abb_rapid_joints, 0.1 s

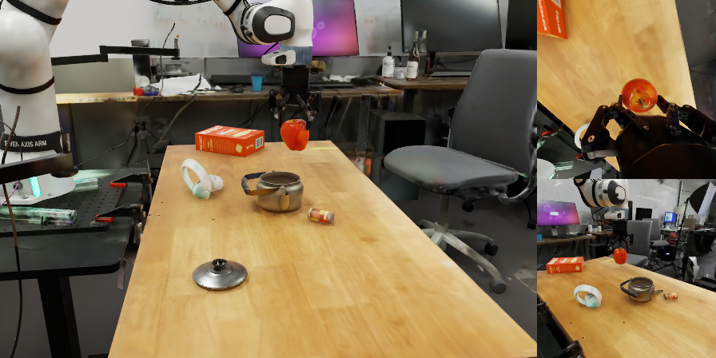R joints 18 28 -2 -106 0 133 134, 617 176 146, 0 0 -100, 88 -47 0, 72. Camera 399 -1084 435, 11 94 -33, 99 -12 0
MoveAbsJ [18.1,28.2,-2.1,-105.6,0.1,133.4,133.7], vmax, fine, tool0;
g_MoveTo 71.6;

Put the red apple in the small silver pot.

MoveAbsJ [15.5,22.4,-2.9,-113.9,0.9,136.0,129.5], vmax, fine, tool0;
g_MoveTo 31.8;
